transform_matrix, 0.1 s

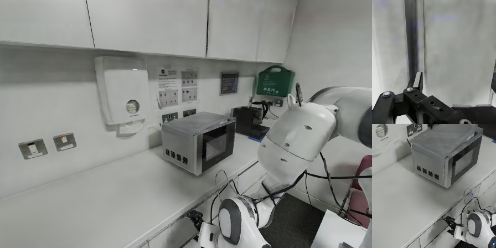R 500 344 -84, 86 1 -52, -52 -1 -86, 88. Camera 136 648 534, 75 -59 -31, -62 -78 -1
matrix: 0.008 -0.518 0.855 0.500 -1.000 -0.008 0.005 0.344 0.004 -0.855 -0.518 -0.084; gripper: 0.088

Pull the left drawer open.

matrix: 0.007 -0.521 0.854 0.525 -1.000 -0.007 0.004 0.345 0.004 -0.854 -0.521 -0.099
